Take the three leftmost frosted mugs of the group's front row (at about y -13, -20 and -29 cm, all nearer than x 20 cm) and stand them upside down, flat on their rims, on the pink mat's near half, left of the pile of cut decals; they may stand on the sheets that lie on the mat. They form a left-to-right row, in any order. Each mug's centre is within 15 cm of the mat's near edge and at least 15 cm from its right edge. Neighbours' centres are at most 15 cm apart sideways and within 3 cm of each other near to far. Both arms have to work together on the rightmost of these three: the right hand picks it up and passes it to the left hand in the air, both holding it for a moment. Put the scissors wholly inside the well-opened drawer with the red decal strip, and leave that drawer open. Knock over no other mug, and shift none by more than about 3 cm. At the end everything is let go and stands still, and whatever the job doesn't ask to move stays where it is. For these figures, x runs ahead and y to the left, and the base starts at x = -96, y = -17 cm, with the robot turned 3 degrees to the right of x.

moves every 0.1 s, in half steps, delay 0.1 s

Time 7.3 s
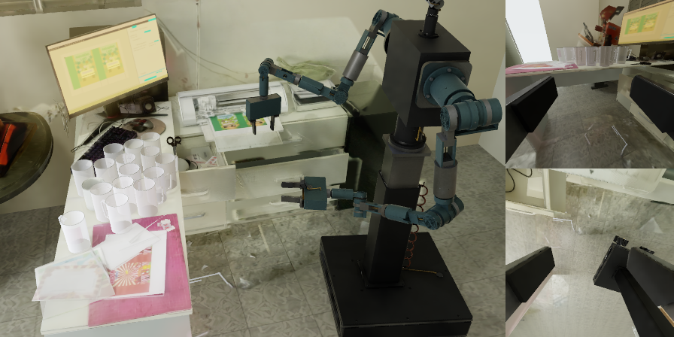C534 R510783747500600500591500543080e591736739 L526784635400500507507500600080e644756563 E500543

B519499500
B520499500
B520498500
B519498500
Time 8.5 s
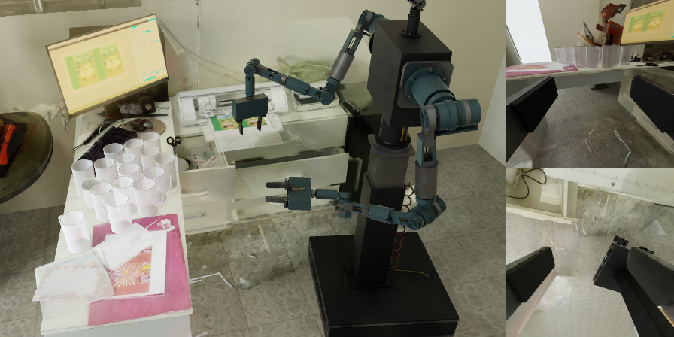C534 R495783746500600500591500543080e576736738 L511784634400500507507500600080e629756562 E500543

B519498500
B519499500
B519499500
B519499500
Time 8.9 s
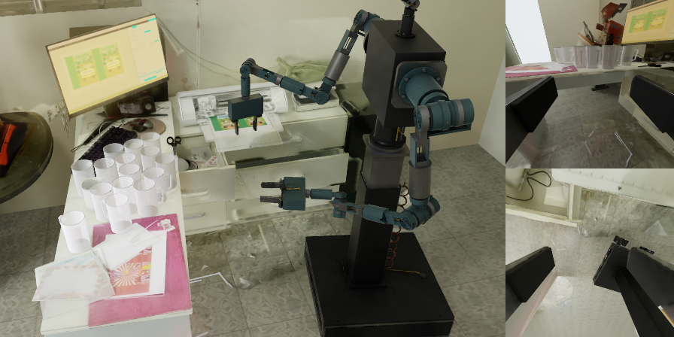C534 R490783746500600500591500543080e571736738 L506784634400500507507500600080e625756562 E500543

B519498500
B519498500
B519498500
B519498500
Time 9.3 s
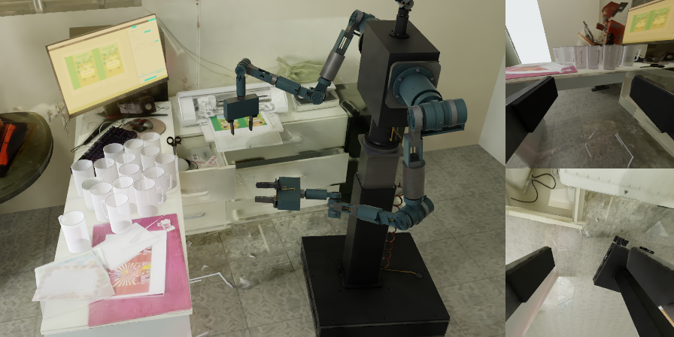C534 R486783746500600500591500543080e566736738 L502784634400500507507500600080e620756562 E500543

B519499500
B519499500
B519499500
B519498500
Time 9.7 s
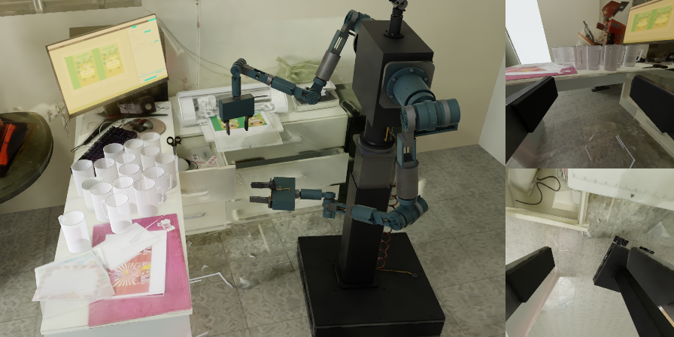C534 R481783746500600500591500543080e562736738 L497784634400500507507500600080e615756562 E500543

B519498500
B519498500
B519498500
B519499500
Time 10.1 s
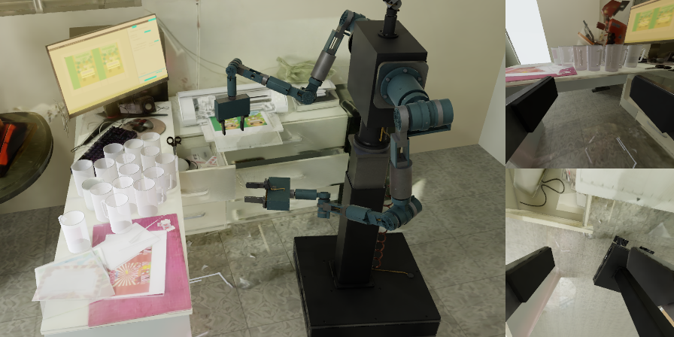C534 R476783746500600500591500543080e557736738 L492784634400500507507500600080e610756562 E500543

B519499500
B519499500
B519498500
B519498500
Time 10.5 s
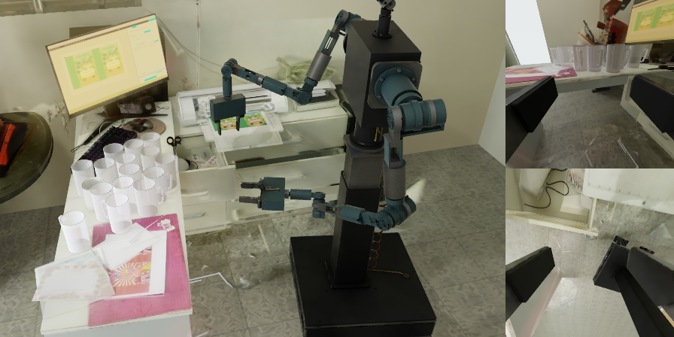C534 R471783745500600500591500543080e552736738 L487784634400500507507500600080e605756562 E500543

B519498500
B519498500
B519498500
B519498500
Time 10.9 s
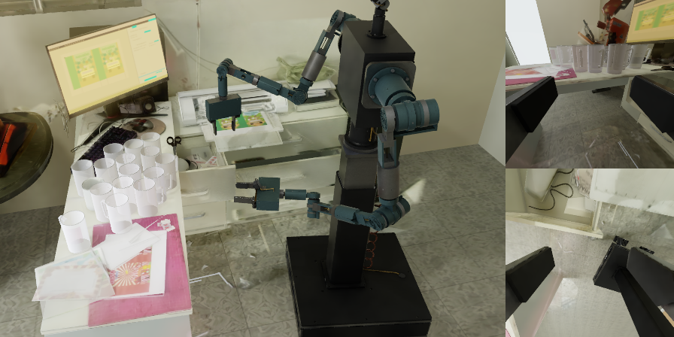C534 R466783745500600500591500543080e547736738 L482784634400500507507500600080e600756562 E500543

B519499500
B520499500
B519499500
B519499500
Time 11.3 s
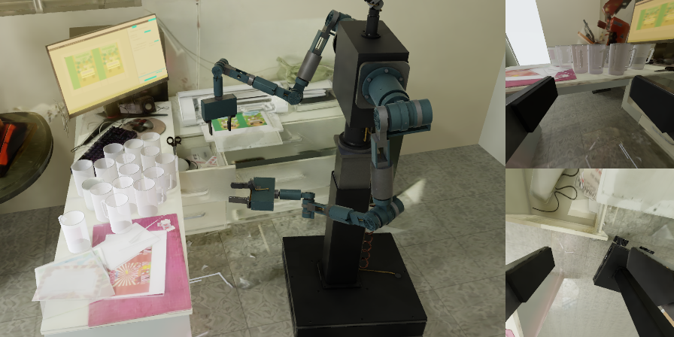C534 R461783745500600500591500543080e542736737 L477784634400500507507500600080e596756561 E500543

B519498500
B519498500
B519498500
B519498500
